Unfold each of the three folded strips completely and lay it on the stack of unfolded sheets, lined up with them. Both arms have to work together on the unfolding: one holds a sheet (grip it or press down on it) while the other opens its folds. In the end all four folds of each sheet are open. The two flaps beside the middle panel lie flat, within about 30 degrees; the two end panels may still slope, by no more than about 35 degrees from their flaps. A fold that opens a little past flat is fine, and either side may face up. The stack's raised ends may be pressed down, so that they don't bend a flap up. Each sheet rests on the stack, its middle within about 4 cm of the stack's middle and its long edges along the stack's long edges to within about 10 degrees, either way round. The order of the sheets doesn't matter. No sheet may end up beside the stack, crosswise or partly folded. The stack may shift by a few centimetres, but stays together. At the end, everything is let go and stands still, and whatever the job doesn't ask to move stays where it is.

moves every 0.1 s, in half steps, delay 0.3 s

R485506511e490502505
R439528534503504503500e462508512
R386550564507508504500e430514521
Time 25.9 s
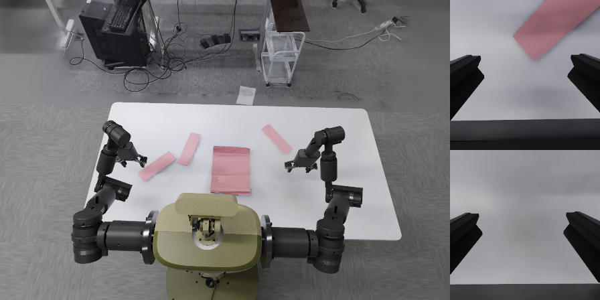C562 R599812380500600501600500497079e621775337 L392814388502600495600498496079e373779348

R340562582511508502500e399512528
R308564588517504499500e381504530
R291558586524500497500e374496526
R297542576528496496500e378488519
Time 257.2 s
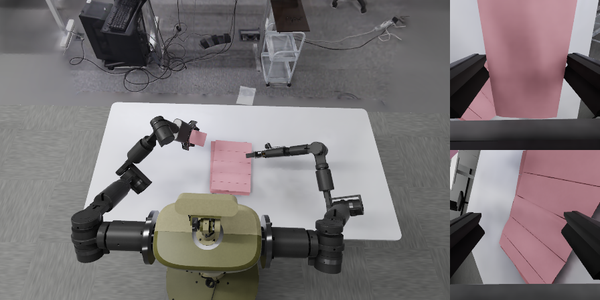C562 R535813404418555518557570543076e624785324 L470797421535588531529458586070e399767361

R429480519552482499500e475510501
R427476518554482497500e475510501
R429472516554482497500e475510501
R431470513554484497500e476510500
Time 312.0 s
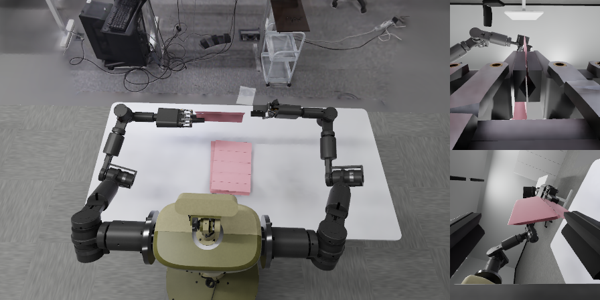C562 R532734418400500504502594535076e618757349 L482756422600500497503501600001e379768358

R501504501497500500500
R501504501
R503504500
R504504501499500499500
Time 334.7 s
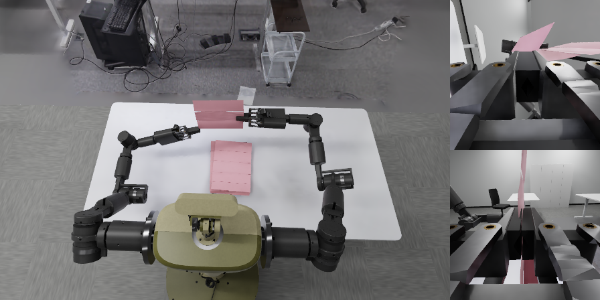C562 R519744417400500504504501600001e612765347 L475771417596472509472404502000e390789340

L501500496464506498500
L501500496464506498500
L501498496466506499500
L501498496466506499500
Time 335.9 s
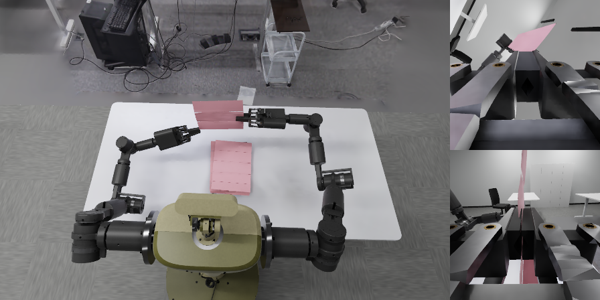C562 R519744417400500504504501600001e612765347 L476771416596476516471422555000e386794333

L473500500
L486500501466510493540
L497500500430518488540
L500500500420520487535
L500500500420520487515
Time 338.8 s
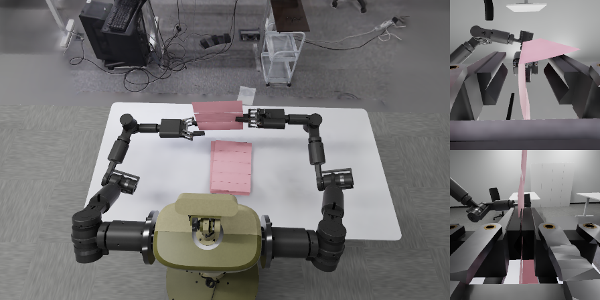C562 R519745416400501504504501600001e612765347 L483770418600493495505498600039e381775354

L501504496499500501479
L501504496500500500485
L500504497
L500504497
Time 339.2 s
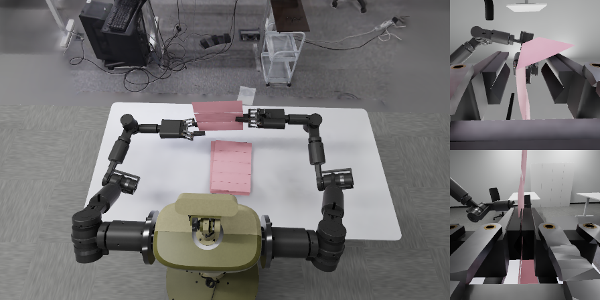C562 R519745416400501504504501600001e612765347 L483771417600493495505499600015e382775354

L500504497
L500504497497500500492
L500504497494500500492
L500504497496500499494
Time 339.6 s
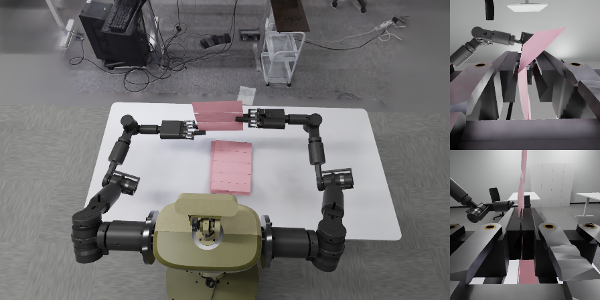C562 R519745416400501504504501600001e612765347 L483772417600493495505499600016e381776353

L500504497497500500500
L501504499496500502500
L501504499
L500504497497500500500
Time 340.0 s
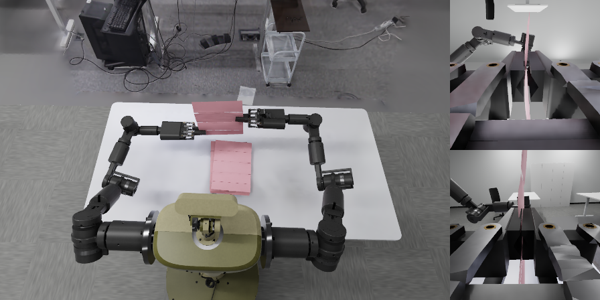C562 R519745416400501504504501600001e612765347 L483773416600493495505502600004e381777352

L500504497496500499500
hold
L501502499497500500495
L500500500499500501495
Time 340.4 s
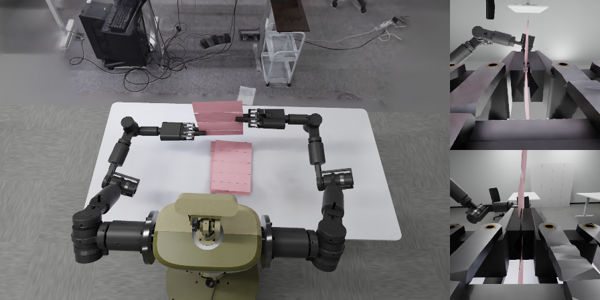C562 R519745416400501504504501600001e612765347 L483774416600493495505504600004e381777352

hold
hold
hold
hold
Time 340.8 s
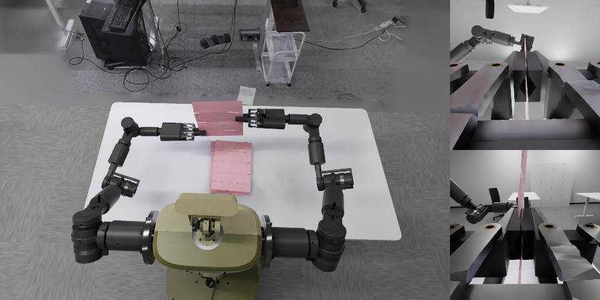C562 R519745416400501504504501600001e612765347 L483774416600493496505505600001e381777351

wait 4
L500500500500500500523
L500500500500500500523
L500500500500500500520
L500500500500500500506
hold
hold
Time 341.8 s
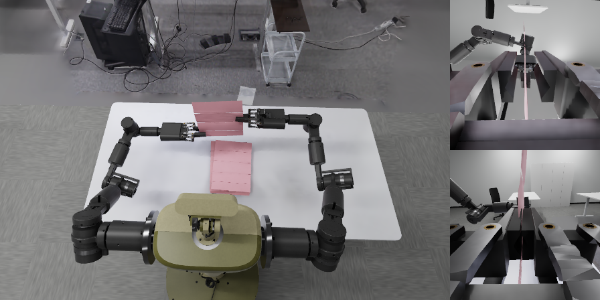C562 R519745416400501504504501600001e612765347 L483774416600493496505505600022e380777351

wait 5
L470504500e484496499
L411508503e453486498
L398506505e448482498
L448502504e473490500
L490500499
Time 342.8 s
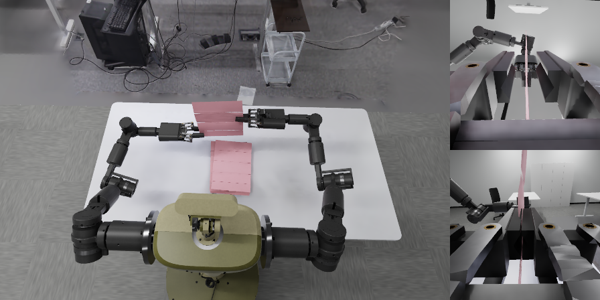C562 R519745416400501504504501600001e612765347 L475775416600493495505505600022e378777351

L500500500
hold
hold
L500486500510500498500e503498503
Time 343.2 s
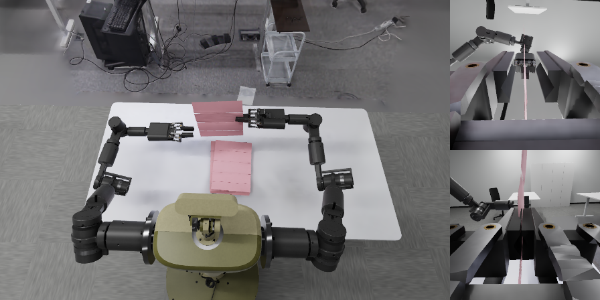C562 R519745416400501504504501600001e612765347 L468775416600493496504505600022e373775351

L501454501531500496500e509494508
L506414503556500494500e519486515
L504384501578500495500e525482520
L499368499592496494500e530478524
L493366499597492494500e531476522
L487376499593490495500e531474522
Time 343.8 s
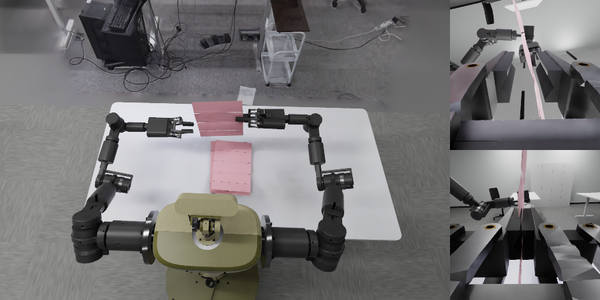C562 R519745416400501504504501600001e612765347 L469759416599492493504467594022e376773353

L486392498582490496500e528476520
L486418498564490498500e523480516
L490452499537494498500e516488509
L497482500514498499500e506494505
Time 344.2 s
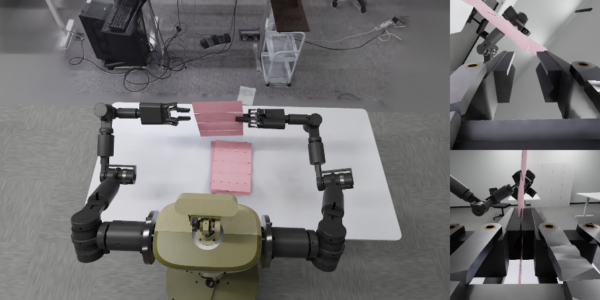C562 R519745416400501504504501600001e612765347 L466733416600492494497414551022e381769357

hold
hold
hold
hold
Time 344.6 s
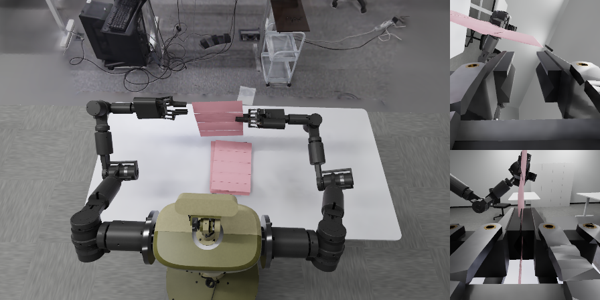C562 R519745416400501504504501600001e612765347 L465727416600493495495407536022e384767359

L500500500476502500477
L500500500452504503477
L500500500446504503486
L500500500446504503500
L503494506464502510500
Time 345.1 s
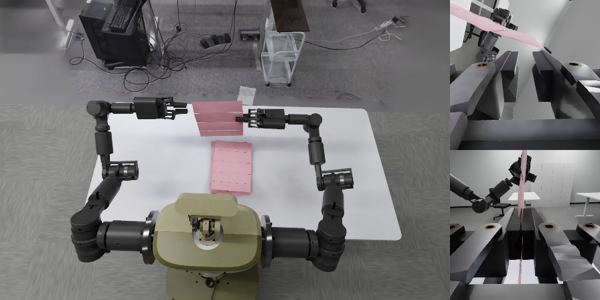C562 R519745416400501504504501600001e612765347 L465727415600493495497415553000e383766359

L506488514480502519500
L507484517483502525500
L508484515483500525500
L508484515484500523500
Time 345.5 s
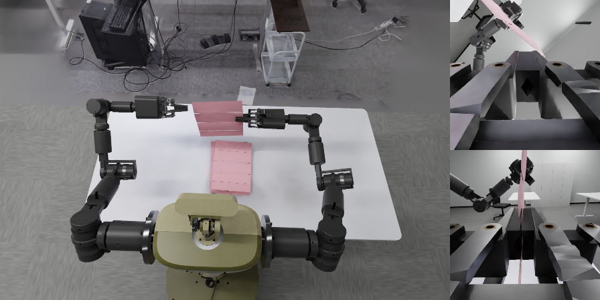C562 R519745416400501504504501600001e612765347 L466726417600499495503434575000e381761361

L508484515483502522500
L508482515483502522500
L506484514483502525500
L509492508491502513500
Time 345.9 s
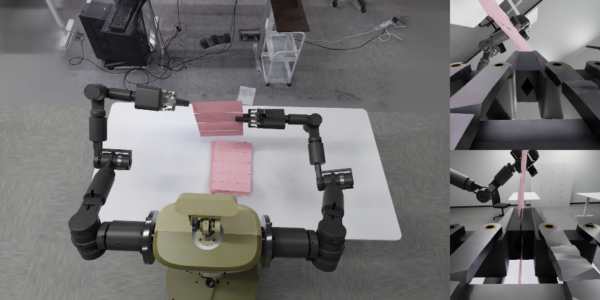C562 R519745416400501504504501600001e612765347 L468723420598516493515447583000e380746367

L511498502
L511504499
L510504498
L510504498
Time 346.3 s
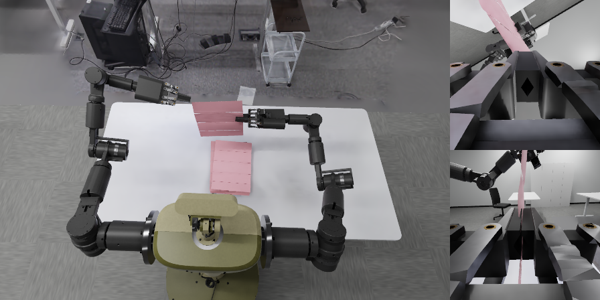C562 R519745416400501504504501600001e612765347 L469721422596525490521455587000e381733370

L508504500
L508504500
L506502500
L503500500516502501500
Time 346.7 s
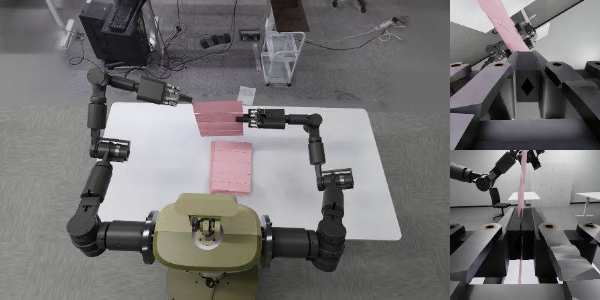C562 R519746416400501504504502600001e612766347 L471722422596526491520455587000e382734370

L503500497531504498500
L503500497537504498500
L501502499535504500500
L501500499535504500500
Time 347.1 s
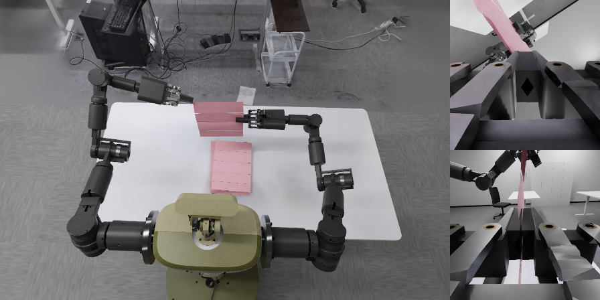C562 R519746416400502504504502600001e612766347 L472722422596525492521445581000e382736370

L501500499537502498500
L501500499537504498500
L501500499535504500500
L501500499535504500500
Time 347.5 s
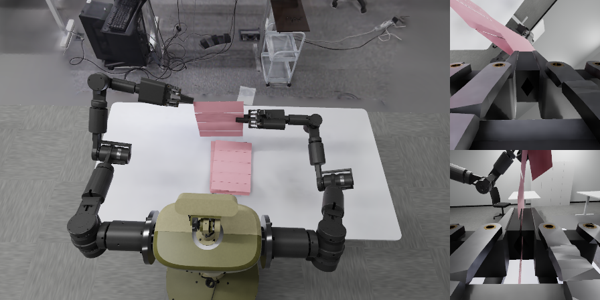C562 R519746416400502504504502600001e612766347 L472721422596526497522425562000e382740369

L501500499535504500500
L503500497535504500500
L501500496535504500500
L500500497534502501500
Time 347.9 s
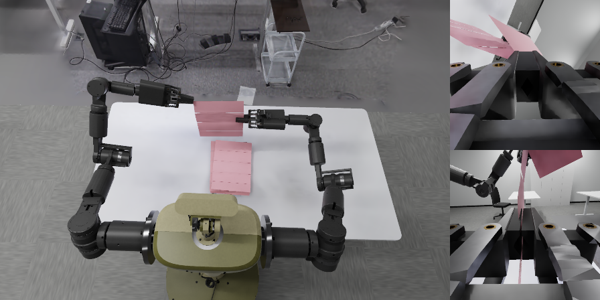C562 R519746416400502504504502600001e612766347 L472721422597526501523411539000e381744368

L503500497534502501500
L503502497535504500500
L500502497535504500500
L500500497534504501500
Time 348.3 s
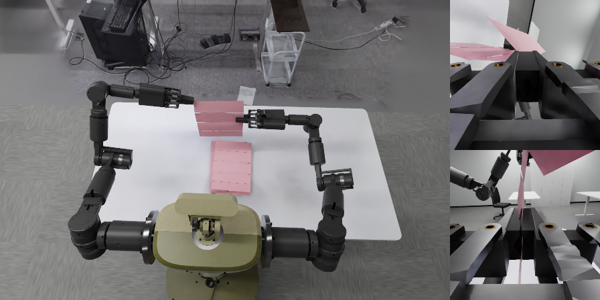C562 R519746416400501504504502600001e612766347 L472721421596526506525404513000e381748367

L503500497534504501500
L503500497534502501500
L500502497534502501500
L501502496536504502500
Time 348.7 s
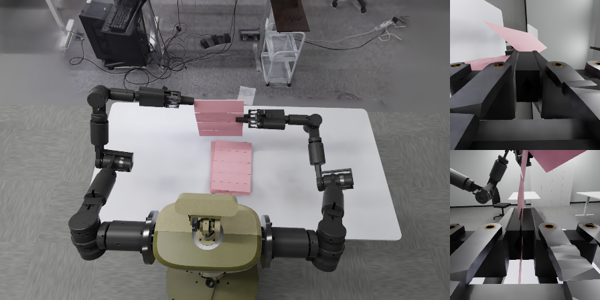C562 R519746416400501504504502600001e612766347 L472722420597524509525404486000e381752366

L501502496536504502500
L501500499518502500500
hold
hold
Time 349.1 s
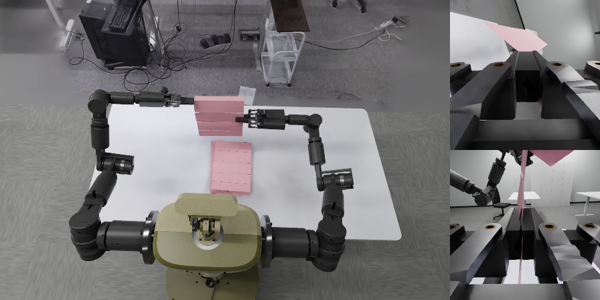C562 R519746416400501504504502600001e612766347 L472721420597522514526412461000e381755364

hold
L490502499
L476502500
L473502500
L486502501539506505540
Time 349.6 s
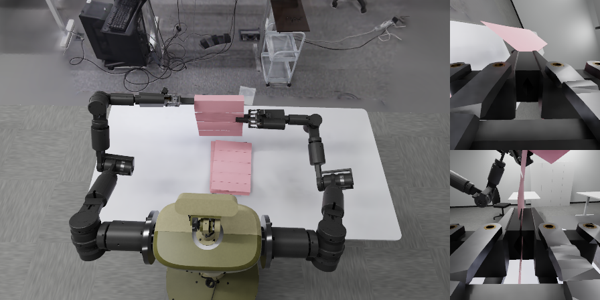C562 R519746416400501504504502600001e612766347 L472721419597521513525412459000e380756364

L497500500574516510540
L500500500581518511534
L500500500581518511515
L501506499554514500500
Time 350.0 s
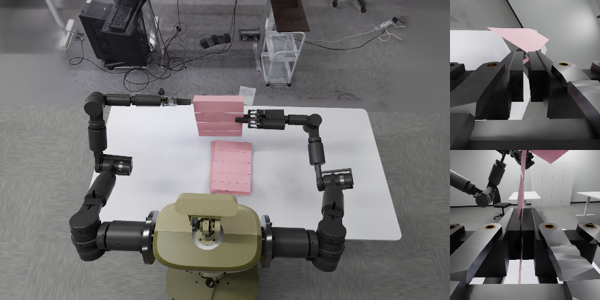C562 R518746416400501503503502600001e612766347 L469722419597522514525429435024e379757363

L503512494523512486500
L504514493516514482500
L505514491516514482500
L505514491517514481500
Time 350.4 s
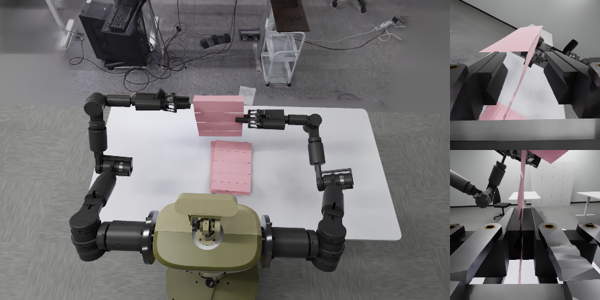C562 R518746416400501503503502600001e612766347 L469723419598516511516463409038e380760362

L505514491517514481500
L505514491516514482500
L505514491516514482500
L515506495509508490500
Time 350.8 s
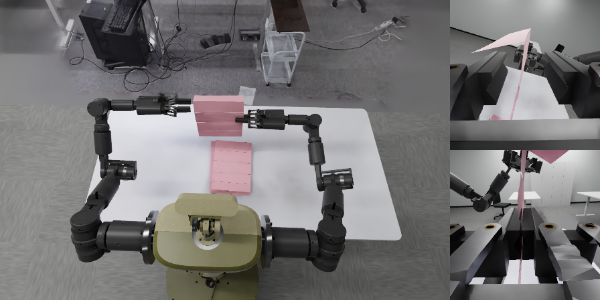C562 R518746416400501503503502600001e612766347 L470726417600502502502475403038e383765360

L524498497
L528498499
L528498499
L527496503503500500500
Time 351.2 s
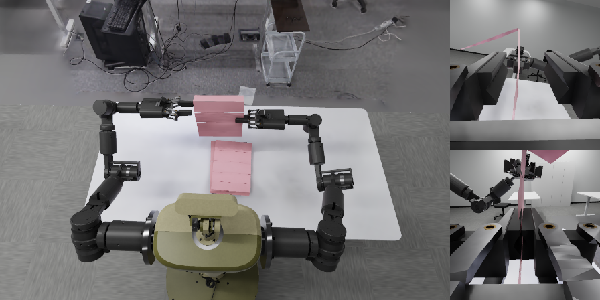C562 R518746416400501503503502600001e612766347 L473728416600494495494482402038e387767359

L525494509508500500500
L515496508
L508490510506500500500
L508482515507500501500
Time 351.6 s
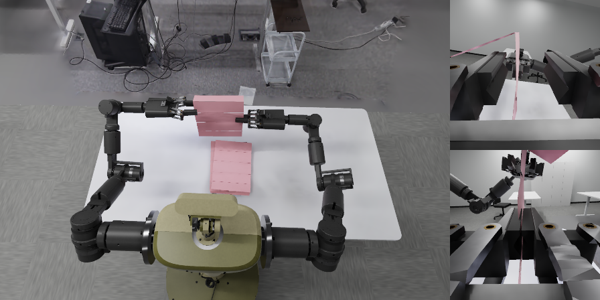C562 R518746416400501503503502600001e612766347 L478727417600494495494485401038e390766360

L506484511
L502482504504498498500
L499476501507498498500
L497476500506500500500
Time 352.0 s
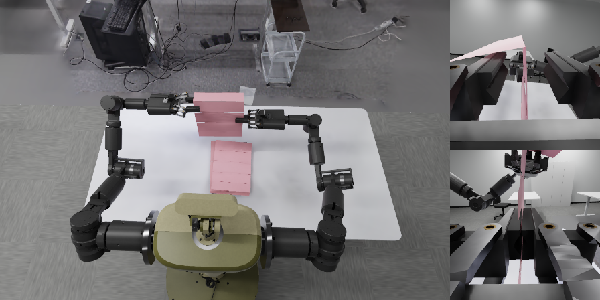C562 R518746416400501503503502600001e612766347 L480724419600494495494489401038e391762362

L498480493508500500479
L498484487511500499479
L498486485516500501475
L499484483520498499493
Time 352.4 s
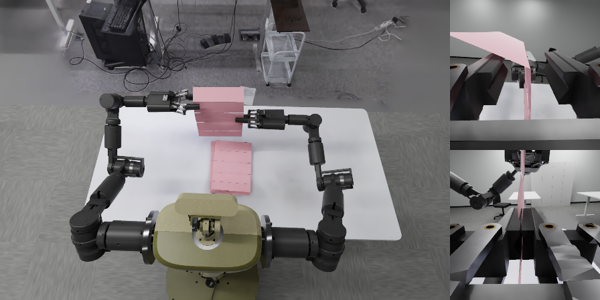C562 R518746416400501503503502600001e612766347 L480720419600494495495494400033e391761363

L500490492513498498490
L500498497503500500494
hold
hold
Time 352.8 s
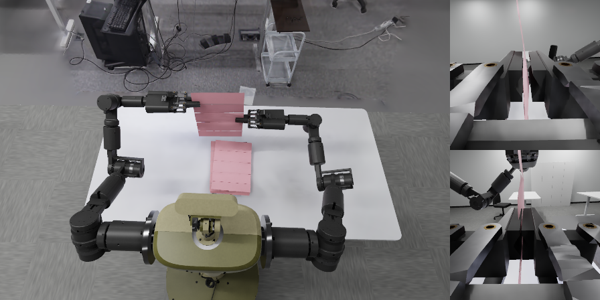C562 R518746416400501503503502600001e612766347 L479717415600494495495505400002e391761362

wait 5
L500500500500500500540
L500500500500500500540
L500500500500500500540
L500500500500500500540
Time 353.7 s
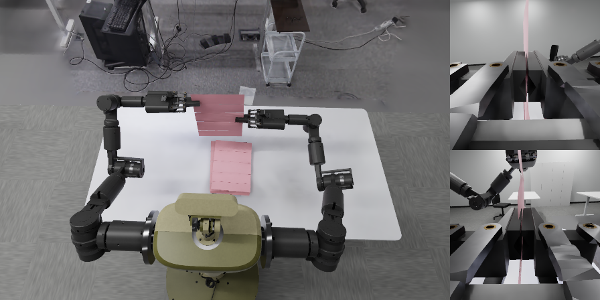C562 R518746416400501504504502600001e612766347 L479717416600494495496505400007e391762362

L500500500500500500537
L500500500500500500527
L500500500500500500513
hold
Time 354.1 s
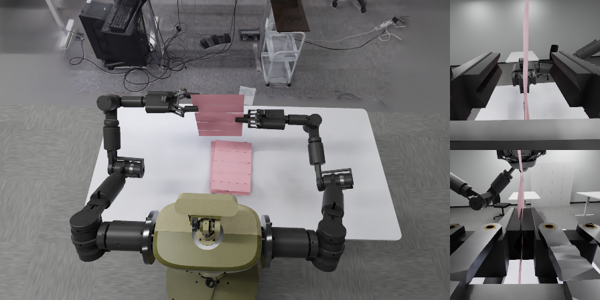C562 R518746416400501504504502600001e612766347 L479717416600494495496505400064e391762362

hold
hold
hold
hold
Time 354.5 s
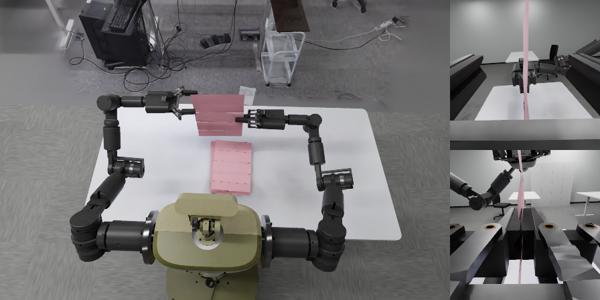C562 R518746416400501504504502600001e612766347 L479717416600494495496505400076e388761362

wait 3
L449508508e470496500
L353514510e416486497
L330506506e406480494
L411498500e450488496
L482498500
hold
hold
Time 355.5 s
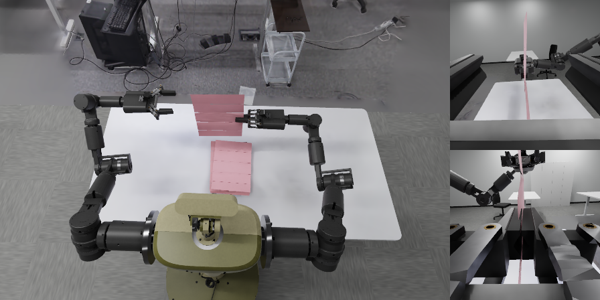C562 R518746416400501504504502600001e612766347 L454719417600494496496505400076e378759362

hold
R501506499497500500499e500500500
R501518499490500499499e498506496
R504534496479500497499e498514493
R508552494468502493499e499522486
R508566491461504492499e499530480
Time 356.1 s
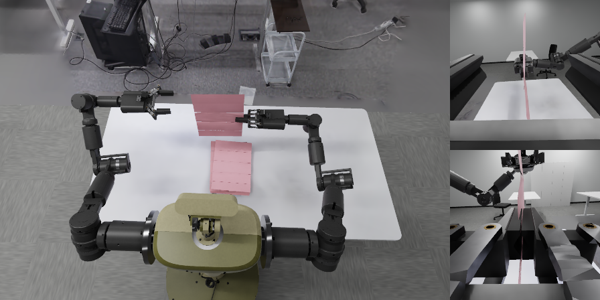C562 R518746416400501503503505600001e611767347 L454719417600494495496505400076e377759362

R511578488454504494499e497536476
R513590485447506493499e499538472
R516598482443508489499e500540467
R519602476440510489499e498542466
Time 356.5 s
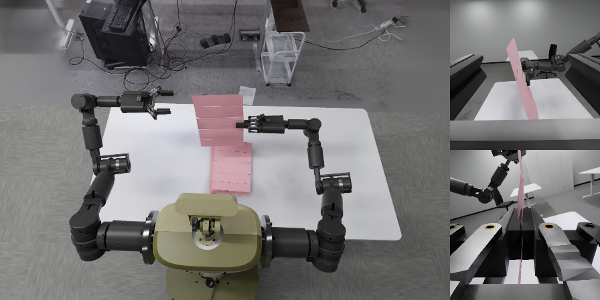C562 R520760414400507504506533594001e611772343 L454719417600494495496505400076e377759362

R521604473439512490499e498542463
R523606472437512489499e498538463
R522604469437512489499e497534465
R524600468441514490500e498534463
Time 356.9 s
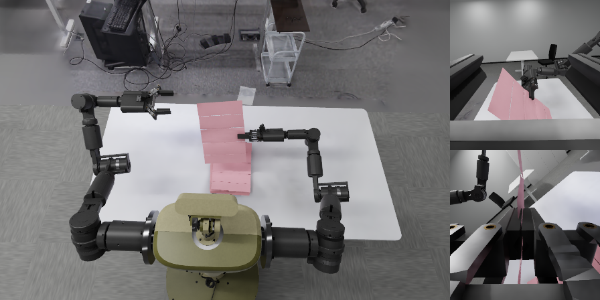C562 R524780409402516506516571569001e611780337 L454719417600494495496505400076e377759362

R525594466446514489499e499532462
R525584466450514490500e500526467
R522572469457512491500e500524470
R518560474466510493499e499518475
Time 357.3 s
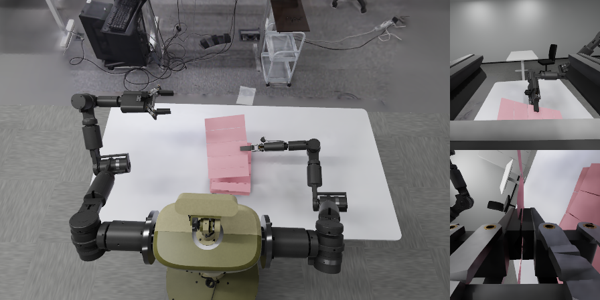C562 R529802403404527506528592529001e610787329 L454719417600494495496505400076e377759362

R512542481474508496500e499514480
R508524488484506497500e499508489
R504510496e500504494
hold
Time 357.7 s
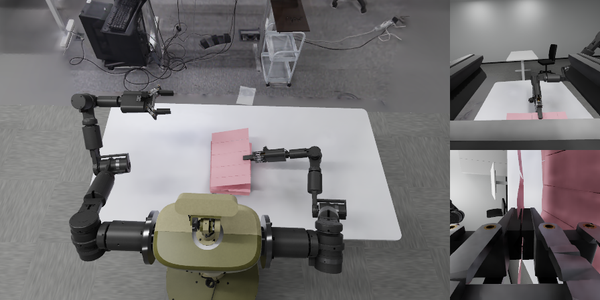C562 R533814398406533505533594501001e610791324 L454719417600494495496505400076e377759362

hold
hold
hold
R500512500
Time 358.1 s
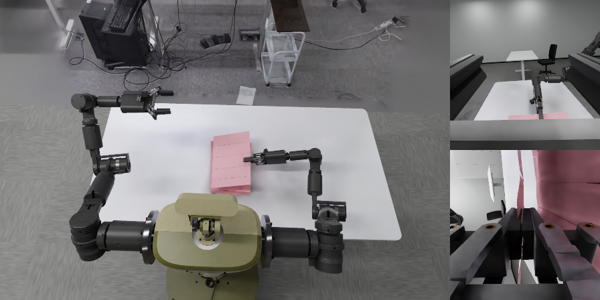C562 R533815397406534506534594498001e610792323 L454719417600494495496505400076e377759362

R500524500
R500528500
R500524500
R500520500
R500520500
R500512500
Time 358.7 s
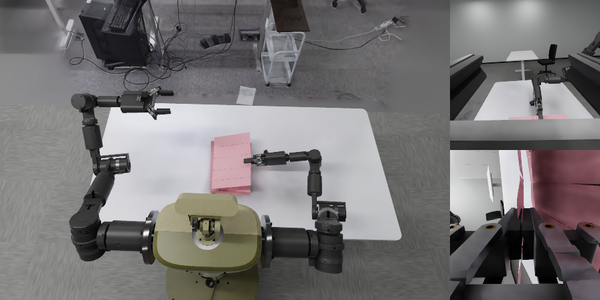C562 R534820397406535506535594499001e610792323 L454719417600494495496505400076e377759362

hold
R500500500500500500527
R500500500500500500528
R500500500500500500523
